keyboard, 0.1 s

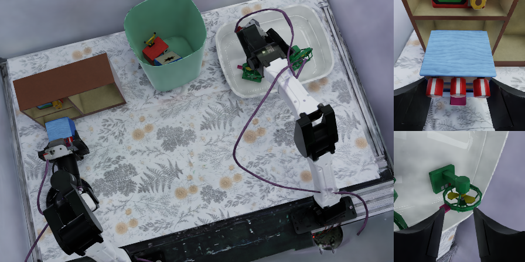R 278 1266 546, 47 70 54, 57 -71 42, 47. L -418 1316 291, -30 8 95, 95 -2 30, 72. Camera 1387, 0 97 23, 100 0 0

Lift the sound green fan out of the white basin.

L> a1 w1 x42
